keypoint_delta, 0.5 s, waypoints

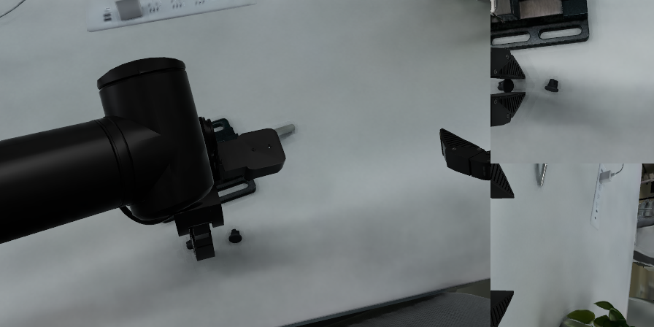R 293 633 405, -38 58 72, 88 -1 47, 108. L -62 754 279, -1 100 -1, 27 0 -96, 18. Camera 780, 0 88 47, 100 0 0

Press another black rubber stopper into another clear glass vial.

L501482502500500507504500493
